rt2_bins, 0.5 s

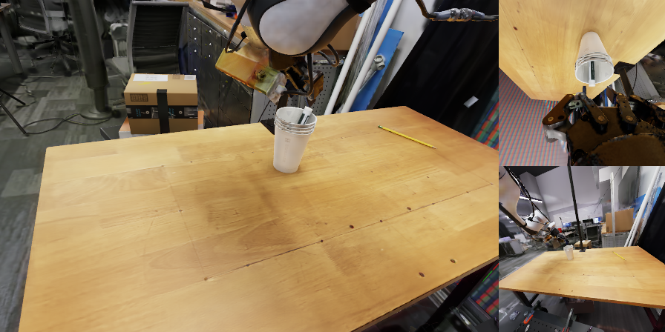R 610 84 174, 25 -59 -77, 93 37 2, 44. Camera 99 393 383, 76 -32 -56, -32 -94 10

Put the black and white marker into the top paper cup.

0 124 137 157 127 128 129 1
